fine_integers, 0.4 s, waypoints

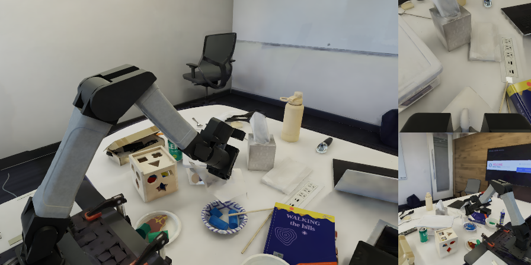R 518 -51 155, 77 8 -63, 8 -100 -3, 7. Camera -23 -464 656, 64 63 -45, 70 -72 -2
51772,-5061,15500,-27858,-952,-13167,681

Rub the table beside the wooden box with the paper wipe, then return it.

57819,-6086,15388,-26826,-3079,-13774,0
